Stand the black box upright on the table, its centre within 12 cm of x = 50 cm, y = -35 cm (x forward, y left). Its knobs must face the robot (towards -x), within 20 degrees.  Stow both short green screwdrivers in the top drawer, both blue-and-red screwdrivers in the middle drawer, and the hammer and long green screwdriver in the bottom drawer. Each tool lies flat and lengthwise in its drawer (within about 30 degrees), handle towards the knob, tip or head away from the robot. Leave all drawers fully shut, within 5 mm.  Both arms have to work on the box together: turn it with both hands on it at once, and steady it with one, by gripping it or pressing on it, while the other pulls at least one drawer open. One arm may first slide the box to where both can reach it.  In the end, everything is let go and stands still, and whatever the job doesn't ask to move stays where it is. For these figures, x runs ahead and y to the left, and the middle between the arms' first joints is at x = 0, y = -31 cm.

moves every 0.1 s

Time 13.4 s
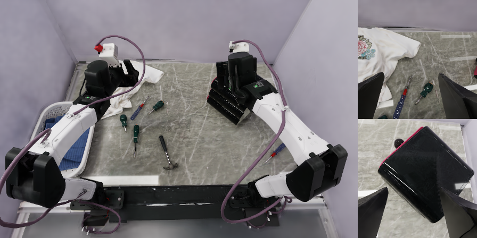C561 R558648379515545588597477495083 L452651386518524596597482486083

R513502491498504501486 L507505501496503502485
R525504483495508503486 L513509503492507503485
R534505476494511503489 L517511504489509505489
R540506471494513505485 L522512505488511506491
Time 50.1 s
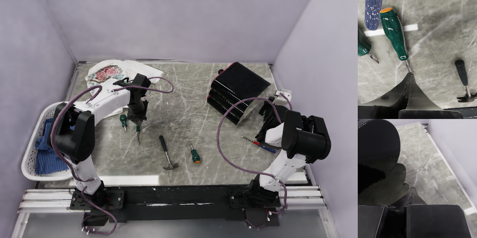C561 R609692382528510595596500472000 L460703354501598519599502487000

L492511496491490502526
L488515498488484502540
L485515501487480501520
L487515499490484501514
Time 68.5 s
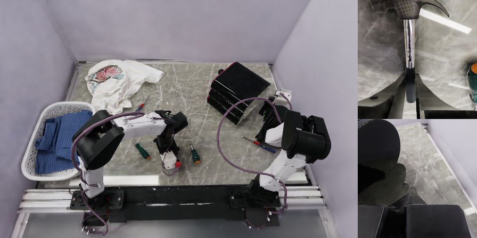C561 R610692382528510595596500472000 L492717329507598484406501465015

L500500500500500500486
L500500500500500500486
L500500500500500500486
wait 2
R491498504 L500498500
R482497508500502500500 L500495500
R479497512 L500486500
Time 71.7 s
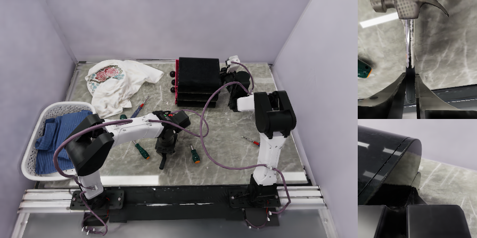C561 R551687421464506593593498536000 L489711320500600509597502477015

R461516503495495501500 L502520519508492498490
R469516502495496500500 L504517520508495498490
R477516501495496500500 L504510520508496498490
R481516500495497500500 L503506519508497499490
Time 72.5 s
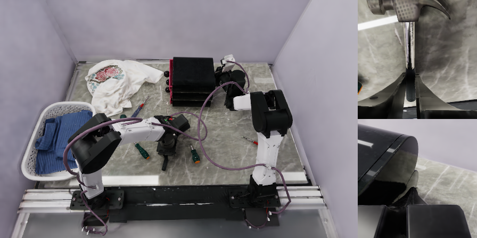C561 R549688422462507592593499538000 L491717321502599512598500480015

R527516471495497500500 L497502513505497501490
R518511469497497500500 L497502513505497501490
R511493466501498500500 L497501513505497501528
R508477466505499500500 L497500513505497501528
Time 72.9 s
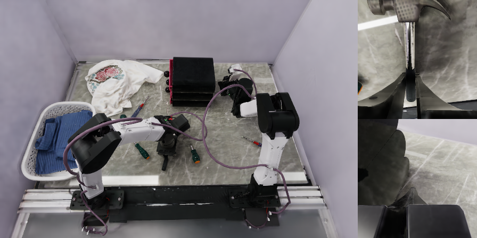C561 R557696412463516592593502537000 L491718322502599513598501481028

R508476464505501500500 L497499513505498501525
R505477462504502500500 L498496506
R501481461503504499500 L500494501
R498486460501504499500 L500493499
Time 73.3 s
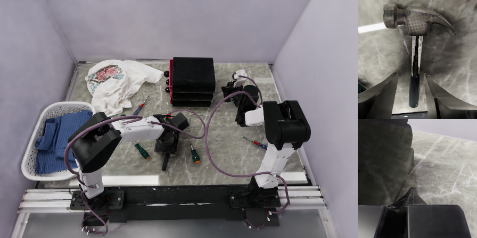C561 R559691400465515593594501535000 L490718325501599516598502483042

R492486460500505499500 L501484499
R487485460500505499500 L501475499
R485489461499506499500 L501469499
R484493460498507500500 L502458501
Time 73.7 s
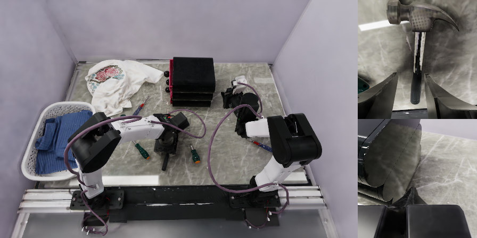C561 R556686389468513594595499532000 L489717324499599515598504483042

R485498460496508500500 L503450502
R486503461494508500500 L503447501
R484503461493509500500 L500450508502499492509
R484503462493509499500 L496456515501498488509
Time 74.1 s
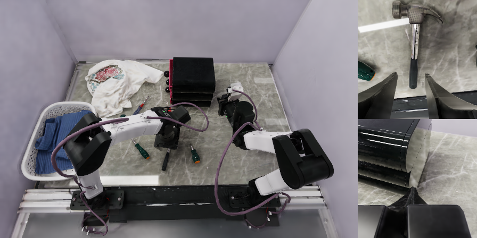C561 R548681376473512595596499528000 L490706326502599517599501484046

R484506464492510499500 L493461519501497485508
R479511470491510499500 L494464526501497480500
R474515478491512498500 L498466530502499476500
R479518485491511498500 L503471525502502478500
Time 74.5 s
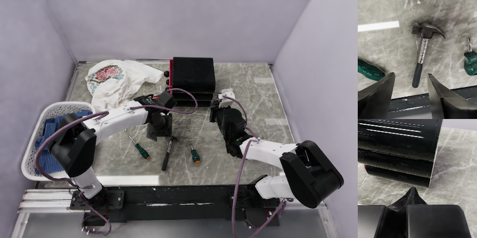C561 R538680366476515596597499524000 L485700336514597519599487495051

R489518508492512498500 L503474528503502476500
R500517530494512498500 L504475529503503475500
R505516533495511499500 L507476523503504477500
R504513521496507499500 L505473529505503476500
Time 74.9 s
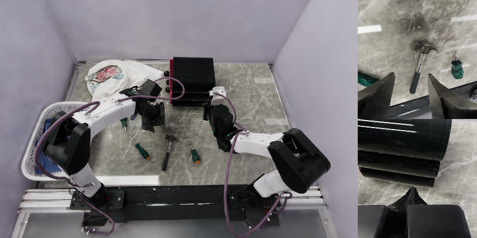C561 R535684372485521597599498516000 L482698346528594521596471501051

R503506508498504500500 L507472532506503474500
R500501505 L509474526505504477500
R500501505 L507474531506503475500
R499501504 L507475534506503474500
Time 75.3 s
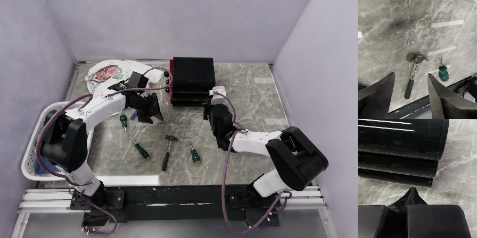C561 R536684372486521597599498515000 L480694355543586526589454505051

R499501504 L510478529505504477500
R500502504 L509478534506503476500
R500504502 L509473539507502474500
R501505500 L511470535508503476500
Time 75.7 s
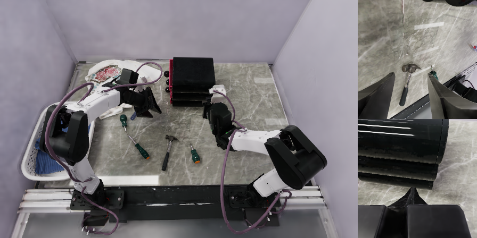C561 R536684373487521597599499513000 L478695364556578528580440508051

R501504499 L510467540509501474500
R501502499 L509465543509501473500
R501502500 L510466537508501475500
L509466540508501474500
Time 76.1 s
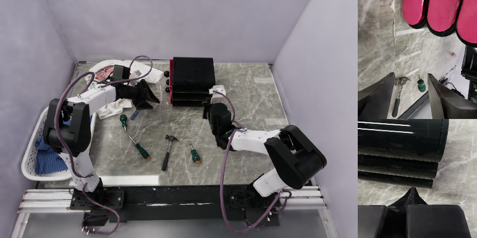C561 R536684373488521597599498513000 L477693375567566534567427511051

L508465542509500473500
L509464536509502476500
L508464540510501475500
L507462542510501473500
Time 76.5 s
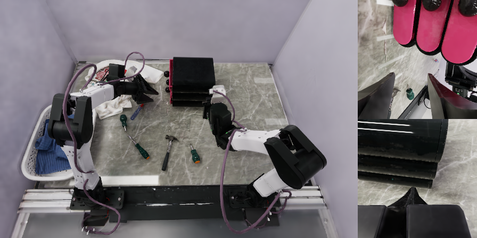C561 R536685373488522597599498513000 L476692386575553539552416514051

L508463536510502476500
L507464536510501477500
L507464531510502479500
L508462531511502480500
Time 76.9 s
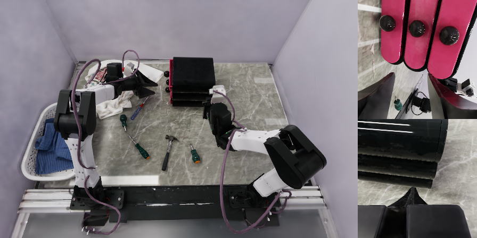C561 R536685373488522597599498513000 L477690396581538545535408515051

L507463526511503482500
L507466521510503484500
L508467517510503487500
L509469515510504489500
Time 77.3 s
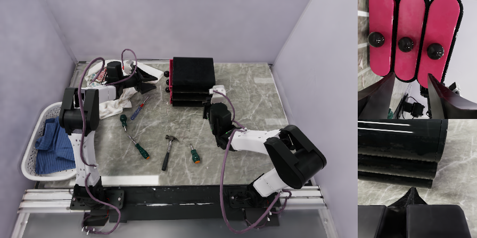C561 R536685373488522597599498513000 L477689403583527549523404514051

L509471513510504490500
L509473511509504491500
L509475509509505492500
L508475509509505492500
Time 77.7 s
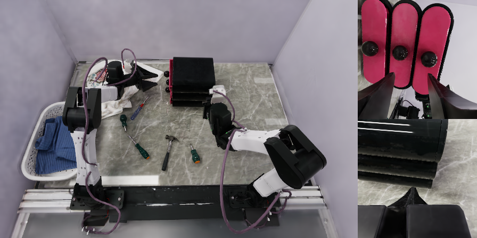C561 R536685373488522597599498513000 L478688407584521551516402513051

L508475507509505493500
L507476503509505495500
L507477500508505497500
L506477499508505498500
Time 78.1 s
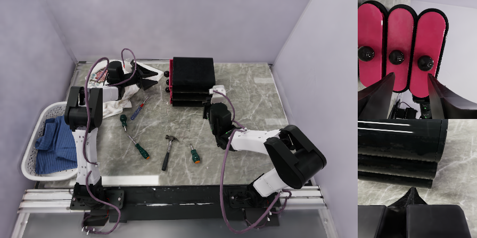C561 R536685373488522597599498513000 L478687409584517552513402513051

L506478499508506498500
L506479499508506498500
L505481499507505499500
L503488498505503499500
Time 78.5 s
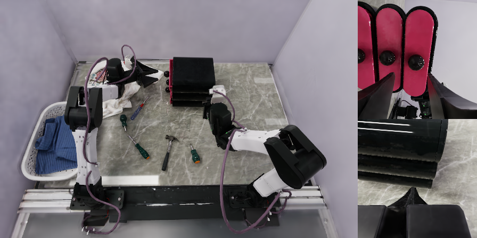C561 R536685373488522597599498513000 L479682409586513550511401507051

L502495497
L502498498
hold
hold
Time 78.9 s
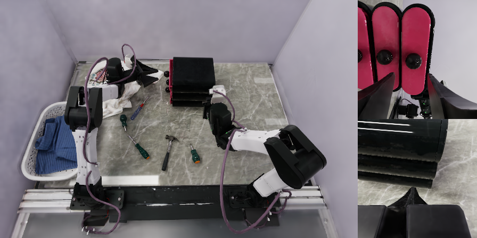C561 R536685373488522597599498513000 L479682409586512549511401505051

hold
R504500505 L516501501
R508501510 L531501502
R509501512 L537501503
R504498512 L543501506
R498494510 L541504511
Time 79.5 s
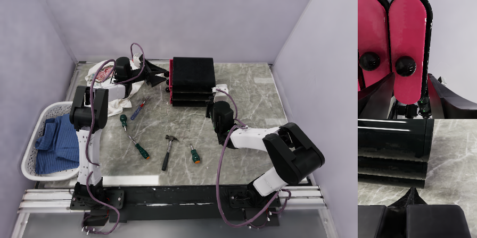C561 R540687376490524597599498511000 L490680408588511545511401503051

R495491509502497501500 L529507513498496501500
R495492509502498501500 L521509512497496501500
R496493509 L512509509496496501500
R497495509 L507509508496496501500
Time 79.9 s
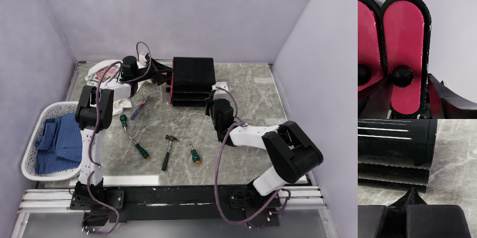C561 R539686378489523597599499512000 L496679410588511547511401502051

R497496508 L507509506497497501500
R498495508 L508509505497497501500
R497494508 L508509504497498501500
R497494509 L509510504497498501500
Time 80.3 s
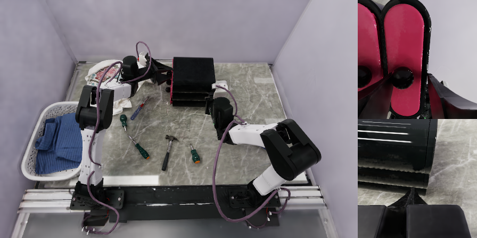C561 R539686380489524597599499512000 L496679410587511548511401502051

R497494509 L507509503497498501500
R498495509 L506510503497498501500
R498495508 L504510502497499501460
R498495508 L504510501497499501460
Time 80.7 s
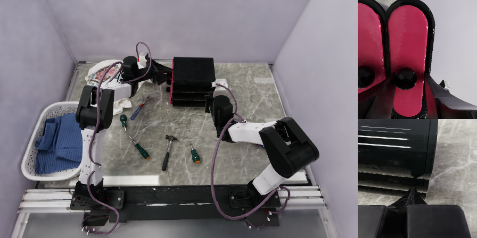C561 R539686382489523597599499512000 L496680411587512548511401504042

R497495506 L503507501498499501460
R497494505 L502505501498499501460
R497495504 L502505501498499501460
R497495505 L501505501498499501460
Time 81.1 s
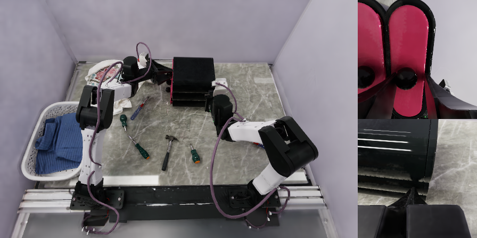C561 R539686383489523597599499512000 L496681411587511548511401504041

R501495508 L500505497498498501490
R505495511 L500506493498497501490
R509495514 L501506487498495501490
R511496516 L502506482498495501490
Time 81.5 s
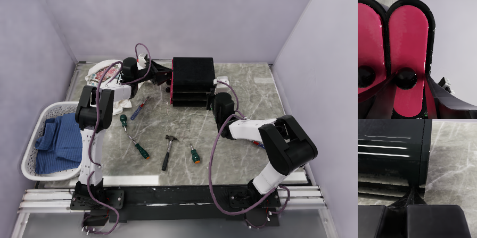C561 R541686385489523597599500512000 L495681410585511551510401504041

R511496517 L505506478498495502490
R513498518 L510506476498497502490
R513499519 L514506473498498502490
R512501520 L516506471
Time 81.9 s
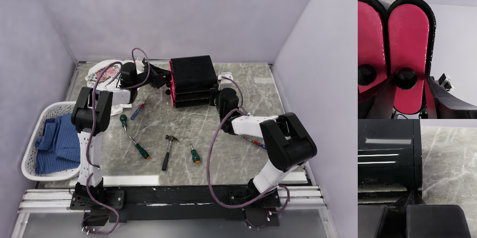C561 R545685391488522597599501512000 L494681406581511557509401506041

R511501520 L518506470499500502490
R510501521 L520506469500501503490
R508501521 L522506469500501503490
R506501521 L524506469500502504490
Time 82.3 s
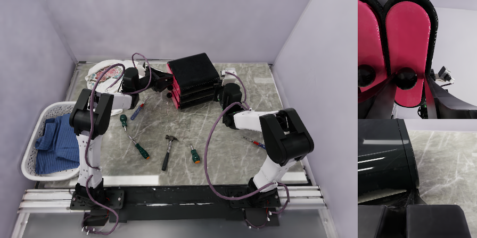C561 R550685397490522597599500510000 L496681402578511561508401508041

R503501522500497499500 L525506469501502504490
R501500522500497499500 L525506469501502504490
R498500519500496499500 L523506472501502504490
R495500515499496499500 L521506475501502504490
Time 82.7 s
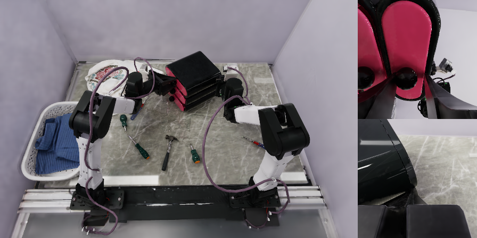C561 R553685403492522597600499509000 L500681398576511564507401509041

R492500509499496500500 L518506478501503504490
R489500506499495500500 L515506480501504504490
R489500502500495500500 L514506482501505504490
R490500501500495500500 L514506483501506504490
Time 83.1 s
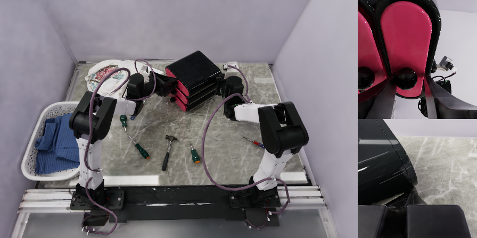C561 R553685405492522597600499509000 L501681397575511565507401509041

R490499500500495501500 L513506483501506504514
R491500499500495501500 L513506482501506504511
R492500488500495501500 L506506487501506504512
R494500476500496500500 L493502499500503502500
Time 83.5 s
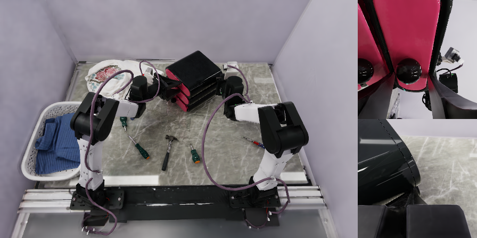C561 R553686404491523597600499510000 L506682392579512560511401506052

R497500475500496500500 L473502500
R498495478501497501500 L460502495499497501500
R497482491505498502500 L456502490498496500500
R495481495505498502500 L457502490499496500500
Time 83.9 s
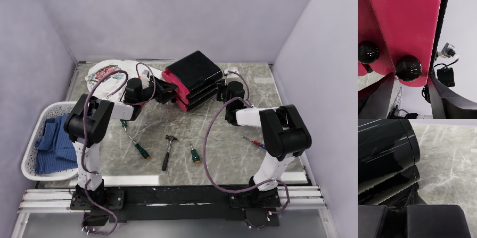C561 R554689399490526596599499511000 L500682386581513558512401506052

R495484496505498501500 L464501497499496500500
R495485495504498501500 L470501501499495499500
R495485495504498501500 L474486509499496500486
R495485496504498501500 L476471516499497499486
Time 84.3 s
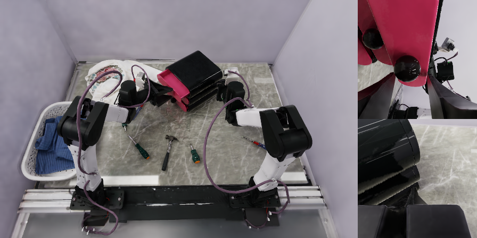C561 R554688399490526596599499511000 L496681382581513556512401506045

R496486497504498501500 L478462520499497500489
R497490499503499501500 L475459532499498500485
R498496499 L472457543500498499486
L468458549501497499489
